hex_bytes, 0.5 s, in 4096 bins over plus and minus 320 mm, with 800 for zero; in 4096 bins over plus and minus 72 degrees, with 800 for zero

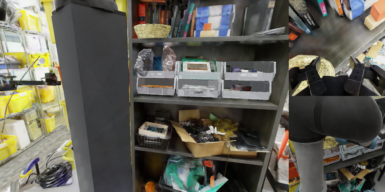R 177 -216 873, 17 87 46, 65 25 -71, 61. Camera -101, 0 28 96, 100 0 0

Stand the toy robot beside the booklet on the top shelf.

6515B184081C799945486
